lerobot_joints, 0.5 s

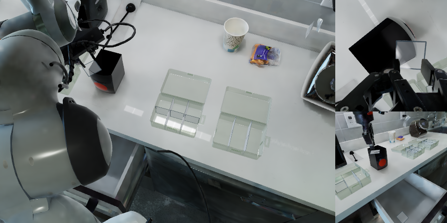R joints 36 7 -17 -115 -10 125 -16, 566 160 159, 9 -15 -98, -63 76 -18, 34. Camera -1 -151 962, 45 4 -89, 9 -100 0
{"j1.pos": 35.6, "j2.pos": 7.3, "j3.pos": -16.9, "j4.pos": -115.2, "j5.pos": -9.8, "j6.pos": 124.5, "j7.pos": -15.8, "grip.pos": 40}

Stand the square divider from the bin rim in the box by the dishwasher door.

{"j1.pos": 49.2, "j2.pos": 7.2, "j3.pos": -11.1, "j4.pos": -125.8, "j5.pos": -60.6, "j6.pos": 116.6, "j7.pos": 34.9, "grip.pos": 36}
